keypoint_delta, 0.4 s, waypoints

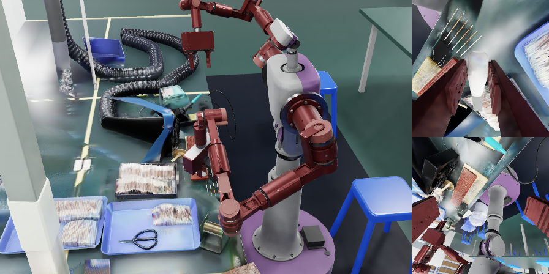R -26 963 2009, 9 90 -43, 77 21 60, 92. L -16 1147 1433, 2 98 22, -60 19 -78, 21. Camera 1284, 0 56 83, 100 0 0

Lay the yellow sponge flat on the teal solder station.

R444643539498499499531471453 L502503500504499505497501495
